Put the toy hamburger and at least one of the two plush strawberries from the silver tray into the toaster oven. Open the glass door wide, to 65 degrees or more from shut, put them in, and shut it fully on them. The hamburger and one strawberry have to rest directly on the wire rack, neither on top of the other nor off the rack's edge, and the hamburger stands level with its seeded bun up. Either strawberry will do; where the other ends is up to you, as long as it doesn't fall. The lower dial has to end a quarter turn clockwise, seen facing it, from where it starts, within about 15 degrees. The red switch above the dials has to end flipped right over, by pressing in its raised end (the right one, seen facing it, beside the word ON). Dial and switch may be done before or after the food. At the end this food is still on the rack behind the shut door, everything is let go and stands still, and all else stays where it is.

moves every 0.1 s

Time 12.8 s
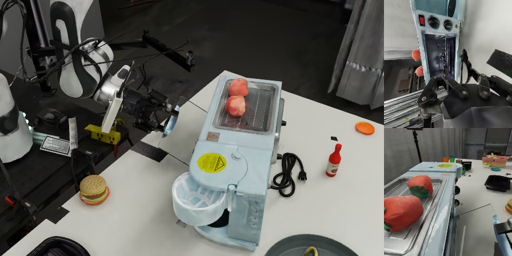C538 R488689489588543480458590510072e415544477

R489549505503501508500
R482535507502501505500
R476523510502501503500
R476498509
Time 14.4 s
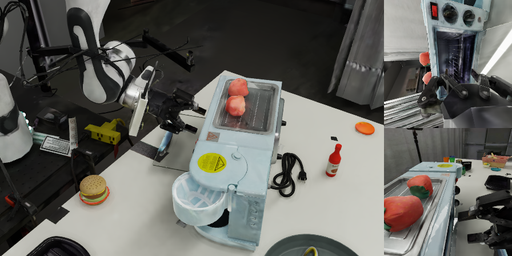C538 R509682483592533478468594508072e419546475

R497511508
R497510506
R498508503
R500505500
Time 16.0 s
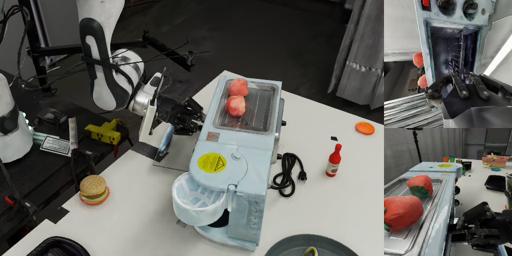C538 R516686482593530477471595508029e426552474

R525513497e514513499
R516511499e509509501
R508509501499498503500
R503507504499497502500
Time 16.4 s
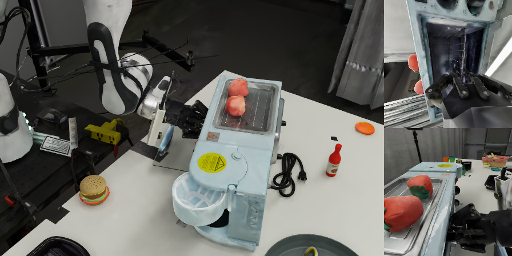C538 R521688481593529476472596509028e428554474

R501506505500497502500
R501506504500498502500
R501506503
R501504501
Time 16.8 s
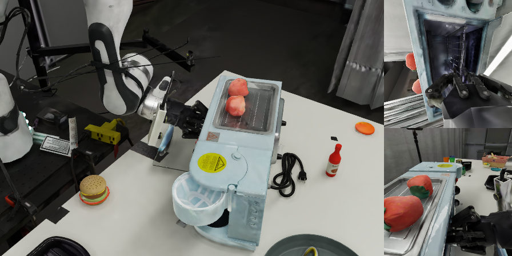C538 R521689482593531478471595508028e429555475

R501502501
hold
hold
R500499500500500500472
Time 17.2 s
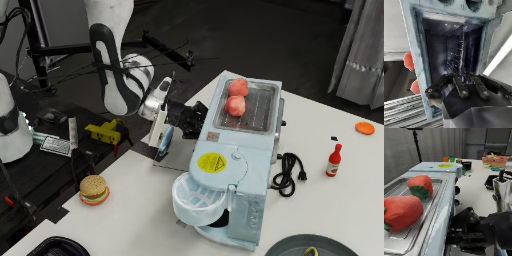C538 R521689482593531478470595508026e429555474

R500499500500500500472
R499499500500500500475
R499499500499500500484
R500498500499500500493
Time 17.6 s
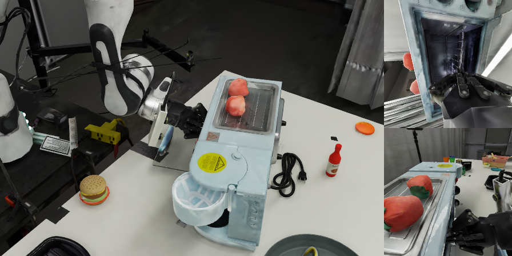C538 R521690482592531478470595508006e429555475

R500498500499500500493
R500498500499500500493
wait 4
R490498502
R479499505
R468499507
R459499510
R453499511
R450500511
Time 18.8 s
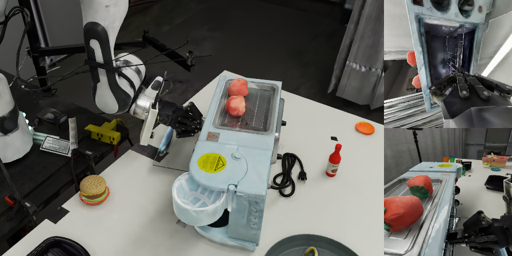C538 R514690484593531478470595507007e428554476

R450500511
R450500511e488489517
R461500509e490491515
R471500506
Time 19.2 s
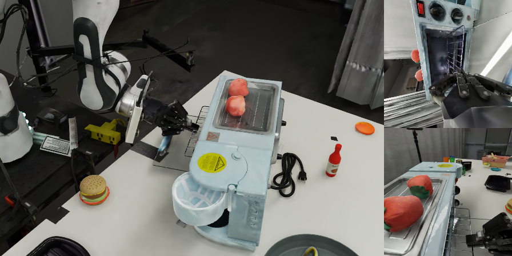C538 R504690486593531478470595506007e426552479

R481499504
R487499502
R489499502
R489499502
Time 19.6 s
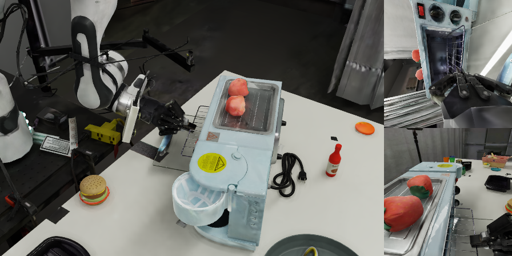C538 R502690486592531478470595506007e425552480

R490499501
R493499501
R496499500
hold
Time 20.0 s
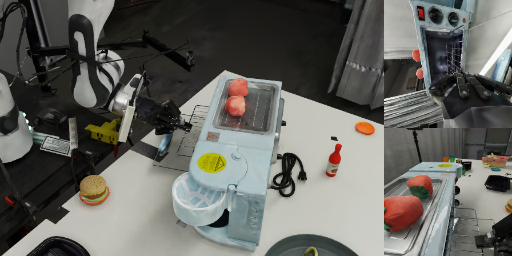C538 R500690487592532478469595507007e424551481

R501499499
R502499498
R502499498
R502499498
R502499498
R502499498
R493495501500500499540
R484491503500500499540
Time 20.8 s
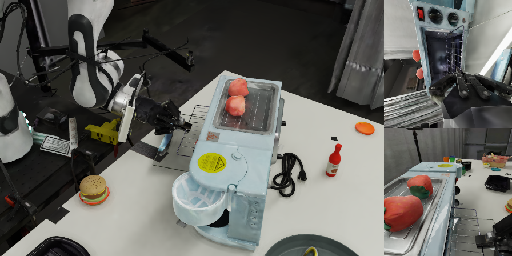C538 R499690487592532478469595507012e423550481

R473475502499502502540
R466461502498503505540
R461462491493508515540
R457469480488512524540
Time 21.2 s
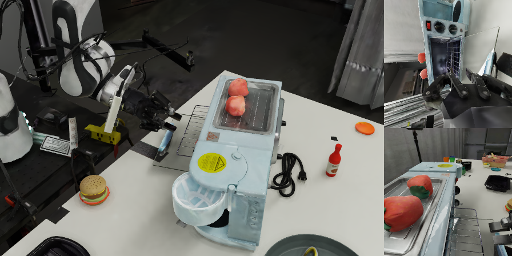C538 R491685486589536473465593508044e416544482

R456476471485515530540
R456482469485515533535
R456488468485515535526
R457492467486516536518
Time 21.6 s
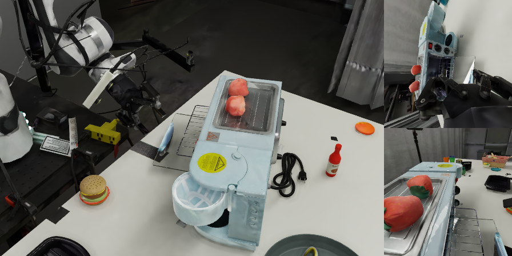C538 R475680475564556447435576504084e396535481

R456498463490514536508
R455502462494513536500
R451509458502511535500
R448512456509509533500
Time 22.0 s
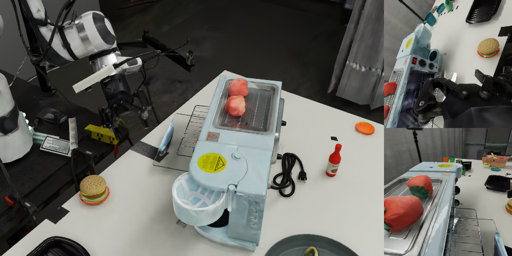C538 R460681463531569435414550512088e389532479

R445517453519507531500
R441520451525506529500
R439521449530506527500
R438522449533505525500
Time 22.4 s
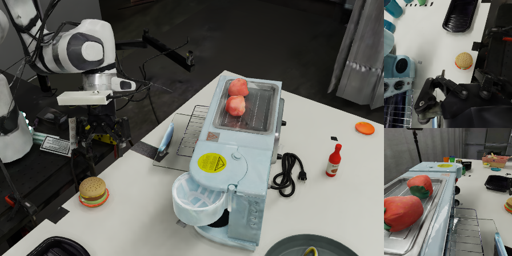C538 R440688448499588452406516530088e384531472

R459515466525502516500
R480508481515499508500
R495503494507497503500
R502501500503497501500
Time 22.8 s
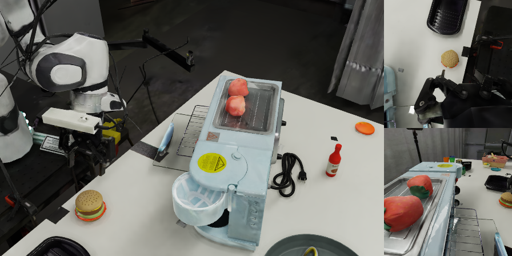C538 R432691442488593466406501535088e382531468

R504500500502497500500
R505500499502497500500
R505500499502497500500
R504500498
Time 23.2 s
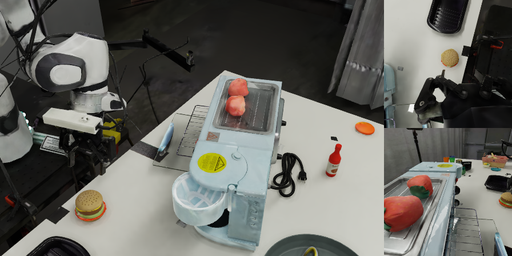C538 R432691443488594467406500533088e382531468

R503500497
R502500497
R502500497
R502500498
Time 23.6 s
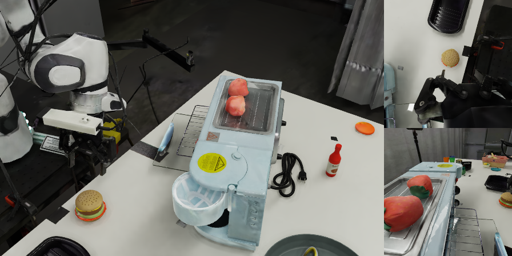C538 R432691442489594468405500532088e382531468

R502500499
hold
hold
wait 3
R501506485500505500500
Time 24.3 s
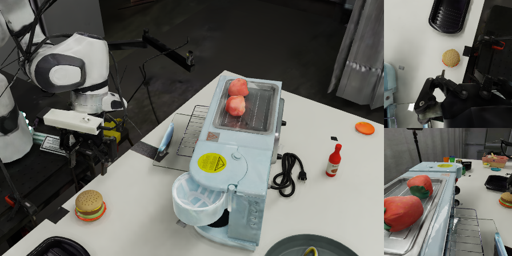C538 R433691442489594468405500532088e382531468

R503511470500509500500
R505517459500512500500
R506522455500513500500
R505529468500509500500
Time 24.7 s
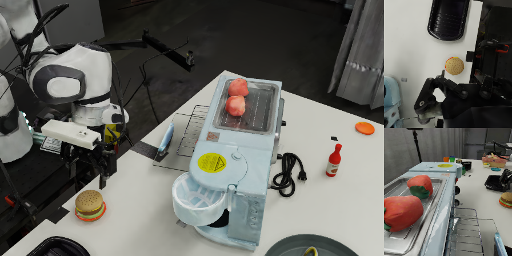C538 R434693431486594469409500542088e388533464

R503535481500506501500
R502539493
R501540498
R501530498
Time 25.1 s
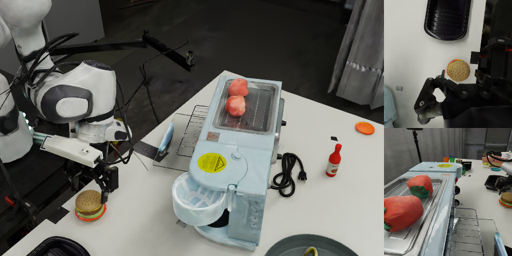C538 R434702429484594470411499545088e399537458

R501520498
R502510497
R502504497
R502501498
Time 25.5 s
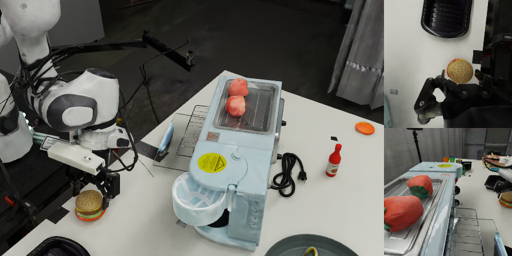C538 R434706429483594471411498546088e405540456

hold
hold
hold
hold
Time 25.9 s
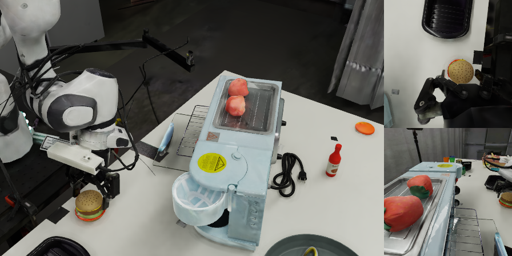C538 R435706428484594470411499546088e405540456

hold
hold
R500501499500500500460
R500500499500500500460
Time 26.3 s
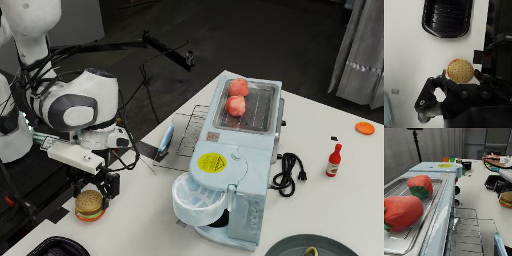C538 R435706428484594470411500546080e405540456

R500500499500500500460
R500500500500500500460
R499500500500500500460
R499501500500500500460
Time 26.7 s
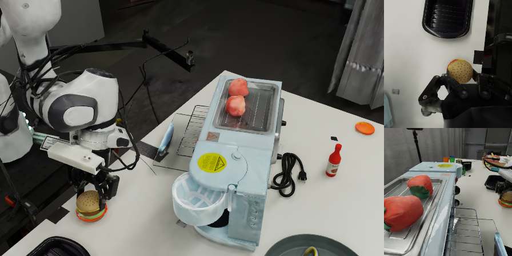C538 R435706428484594470411500546065e405540456

R499501500500500500460
R499501500500500500460
hold
hold
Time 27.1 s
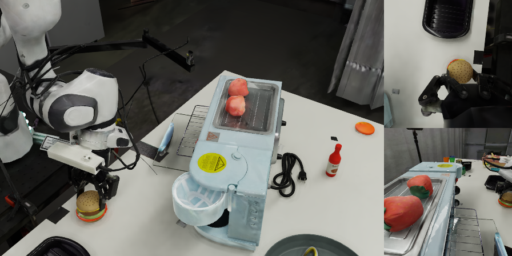C538 R435706428484594469411500545065e405540457

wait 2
R499484501
R499467501
R501452503500498500490
R501439505499496500490
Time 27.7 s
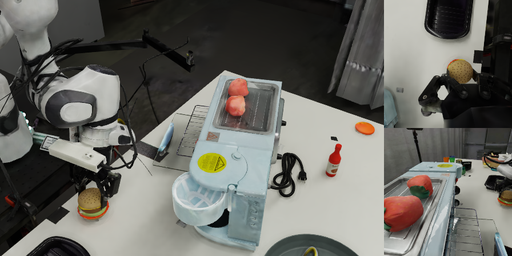C538 R437701428484594471411499546065e401538459

R509442520498486500490
R516449536498478500490
R525461551499470501490
R530470559499465502490
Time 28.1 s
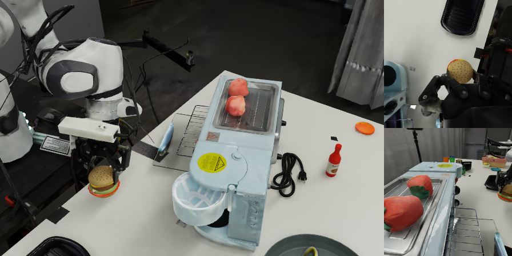C538 R445690438493595468403502526065e389532466

R534476560498463502490
R536478558498462502490
R538479556498462502490
R543478555498462501490
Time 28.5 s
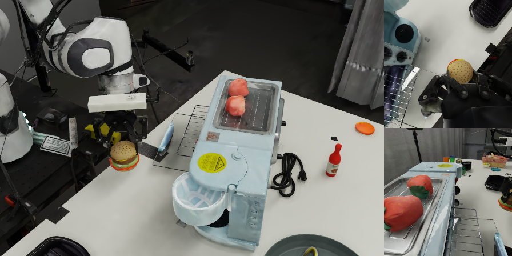C538 R457686456505594467401501488065e387532471

R545478556498462501490
R547480557498462501490
R547482558499461501490
R548485559499461501490
